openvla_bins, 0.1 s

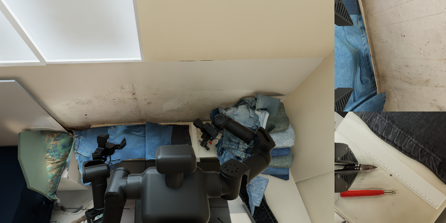R 270 241 1297, -1 55 84, 78 -52 35, 16. L -336 168 1203, 17 -38 91, 98 18 -11, 108. Camera 1251, 1 -53 -84

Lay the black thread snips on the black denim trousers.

116 127 128 127 135 139 0 128 128 128 128 128 128 255
